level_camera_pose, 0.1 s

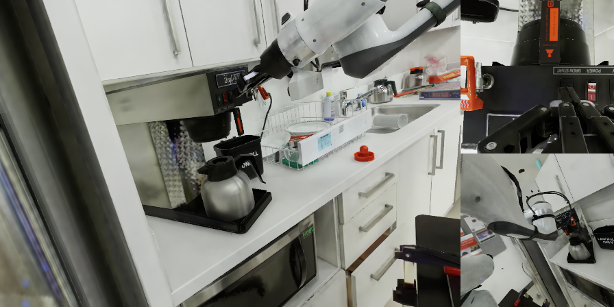R 13 41 654, -71 42 57, -62 1 -78, 0. Camera 418, -5 29 96, 98 18 0
R503510413429542557438501422000

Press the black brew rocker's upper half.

R501511415429542557437500422000
